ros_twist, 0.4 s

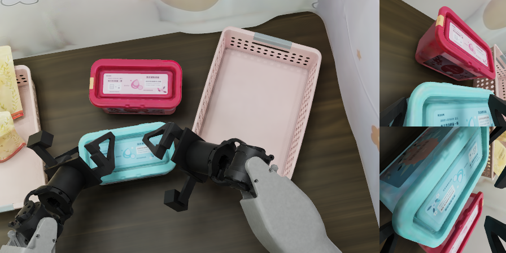R 444 57 117, 41 66 -63, 31 55 78, 89. L 469 188 112, 75 -45 -48, -1 -74 67, 90. Camera 153 44 1257, 28 -4 -96, -13 -99 0

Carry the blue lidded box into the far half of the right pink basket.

right_twist: {linear: {x: 0.002, y: 0.015, z: 0.000}, angular: {x: -0.02, y: 0.00, z: -0.02}}
right_gripper: {position: 0.089}
left_twist: {linear: {x: -0.009, y: -0.013, z: 0.001}, angular: {x: 0.01, y: 0.00, z: 0.00}}
left_gripper: {position: 0.089}
